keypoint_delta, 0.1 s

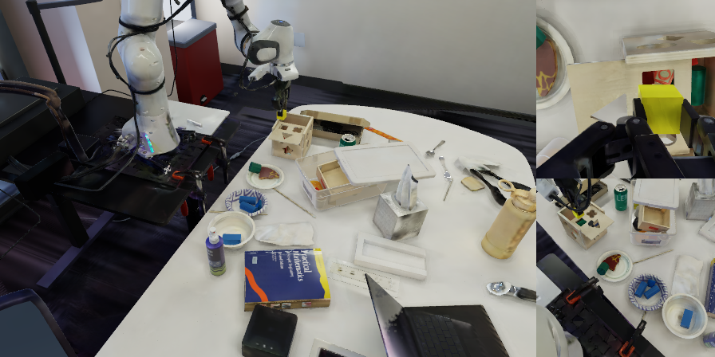R 54 773 1297, 2 100 1, 42 -2 91, 30. Camera 984, 0 65 76, 100 0 0

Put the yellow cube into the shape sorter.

R514508537508499524481500471
